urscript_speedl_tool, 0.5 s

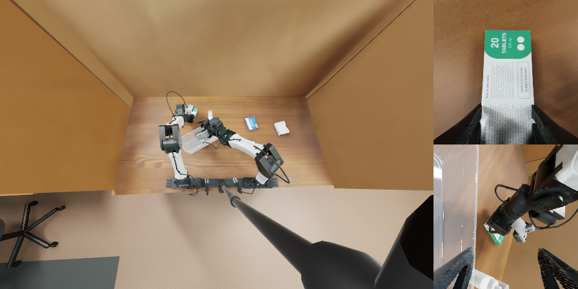R -101 730 374, -74 47 48, -29 -87 40, 64. L -210 900 553, 20 79 58, 95 -1 -31, 44. Camera 922, 0 95 32, 100 0 0

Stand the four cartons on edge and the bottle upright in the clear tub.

speedl(in_tool([0.000, 0.000, 0.000, 0.00, 0.00, 0.00]), a=5) # right
rq_move(80) # right
speedl(in_tool([-0.041, 0.037, -0.099, -0.31, -0.16, -0.01]), a=5) # left
rq_move(148) # left
